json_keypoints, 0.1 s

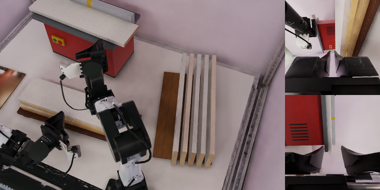R 385 -49 252, 85 52 1, 0 -1 100, 58. L 150 8 125, 95 -29 -13, -12 4 -99, 11. Camera -309 -439 1073, 55 18 -82, 31 -95 0
{"right": {"points": [282.5, -111.8, 251.6, 384.8, -48.7, 213.4, 384.9, -49.8, 291.4]}, "left": {"points": [35.8, 42.5, 140.8, 147.8, 8.8, 110.1, 151.6, 7.6, 140.5]}}

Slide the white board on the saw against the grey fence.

{"right": {"points": [286.2, -154.1, 245.8, 381.6, -81.6, 206.1, 381.8, -81.2, 284.4]}, "left": {"points": [57.2, 64.2, 176.6, 167.4, 24.3, 143.8, 171.7, 23.6, 183.9]}}
